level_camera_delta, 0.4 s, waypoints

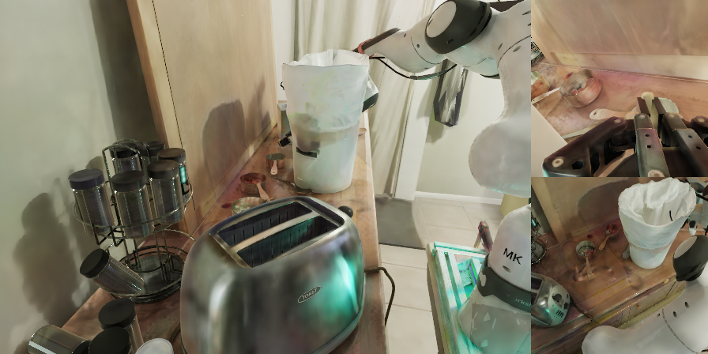R 48 354 993, -81 33 -48, -35 39 85, 8. Camera 426, -1 43 90, 100 2 0

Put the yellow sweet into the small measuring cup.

R491509495501500499492
